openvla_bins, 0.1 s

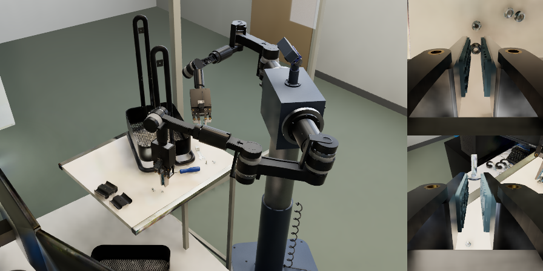R -3 -19 1913, 7 92 -38, -100 5 -7, 11. L -167 201 1843, -1 82 57, -83 -32 45, 9. Camera 1251, 0 -83 -56

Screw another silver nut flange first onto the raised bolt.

128 128 128 128 128 128 0 128 129 129 129 93 104 0
